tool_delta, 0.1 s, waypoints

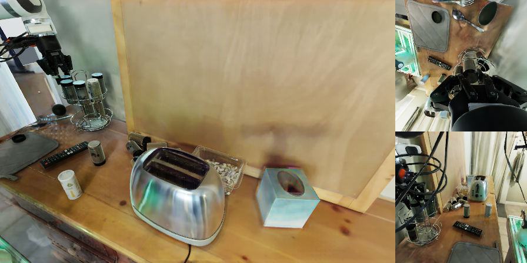R -536 311 774, 21 97 -14, 19 10 98, 44. Camera 536, 3 57 82, 100 -5 0

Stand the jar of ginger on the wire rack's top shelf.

R491478507490494464460
